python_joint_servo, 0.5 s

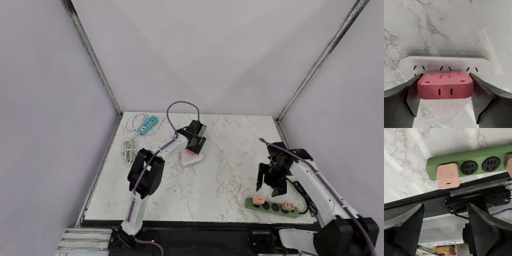R joints 4 81 66 -77 0 25, 191 -274 145, -2 0 -100, -34 -94 0, 64. L joints -30 126 100 -35 -3 0, 444 58 65, 44 -20 -88, -47 -88 -3, 65. Camera -41 72 876, 62 -1 -79, 2 -100 3
right.servo_j([0.063, 1.408, 1.157, -1.346, 0.002, 0.437])
right.gripper.move(0.064)
left.servo_j([-0.523, 2.191, 1.744, -0.615, -0.054, -0.009])
left.gripper.move(0.065)

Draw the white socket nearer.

left.servo_j([-0.705, 2.199, 1.778, -0.654, 0.111, 0.218])
left.gripper.move(0.024)
